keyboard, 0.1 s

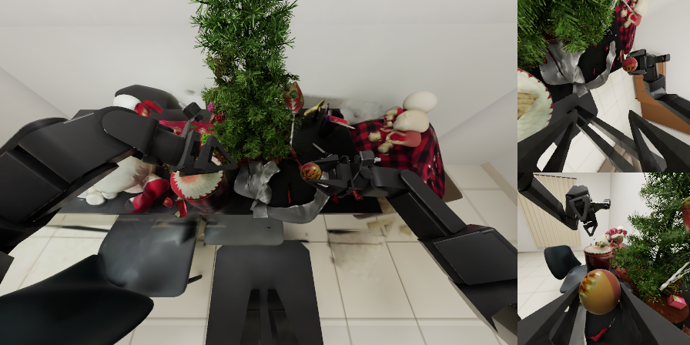R 145 352 197, -99 -2 15, 15 0 99, 53. L -84 279 173, 72 69 7, 68 -68 -29, 74. Base. Camera 559, 0 87 49, 100 0 0

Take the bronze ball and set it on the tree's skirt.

R> d9 f5 w9 e1 x4 L> a13 f2 w2 q1 j1 B 0 0 0.1
